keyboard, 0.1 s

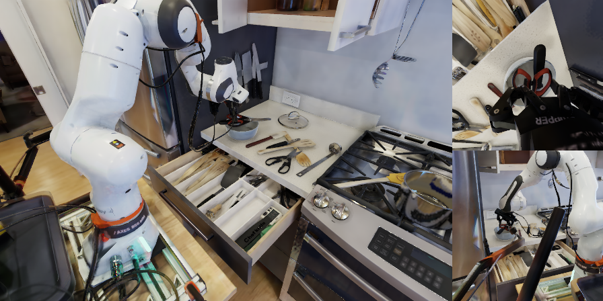R 31 531 1031, 13 92 36, -11 -35 93, 59. Camera 639, -1 58 81, 100 2 0

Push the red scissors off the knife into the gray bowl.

> x41
